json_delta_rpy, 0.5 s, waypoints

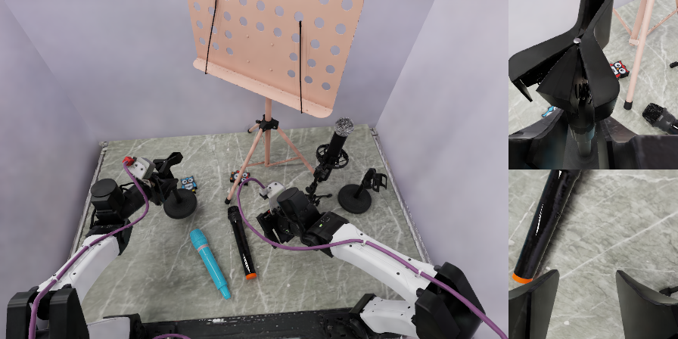R 253 -89 129, 49 46 -74, 61 -79 -8, 57. L 394 205 218, 78 -62 -12, -62 -78 1, 25. Camera -84 -25 924, 57 -2 -82, -6 -100 -2

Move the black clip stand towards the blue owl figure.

{"right": {"position": {"x": 4.9, "y": 79.9, "z": 10.0}, "rotation": {"roll": -5.4, "pitch": 6.1, "yaw": -5.4}, "grip": 0.67}, "left": {"position": {"x": 18.6, "y": 59.0, "z": 20.0}, "rotation": {"roll": -0.9, "pitch": -10.3, "yaw": 11.7}, "grip": 0.00}}
